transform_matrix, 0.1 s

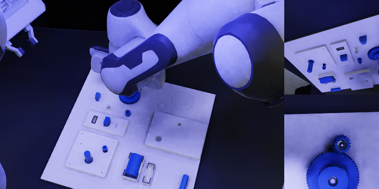R 471 83 70, -4 0 -100, -28 -96 1, 48. L 454 323 241, -40 -59 -71, 83 -56 0, 28. Camera -126 13 958, 54 3 -84, 5 -100 0
right matrix: 0.960 -0.275 -0.043 0.471 -0.276 -0.961 0.004 0.083 -0.043 0.008 -0.999 0.070; gripper: 0.048
left matrix: 0.393 0.829 -0.397 0.454 0.586 -0.559 -0.586 0.323 -0.708 -0.003 -0.706 0.241; gripper: 0.028

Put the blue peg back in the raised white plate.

right matrix: 0.957 -0.265 -0.117 0.441 -0.264 -0.964 0.028 0.095 -0.120 0.004 -0.993 0.090; gripper: 0.044
left gripper: 0.030
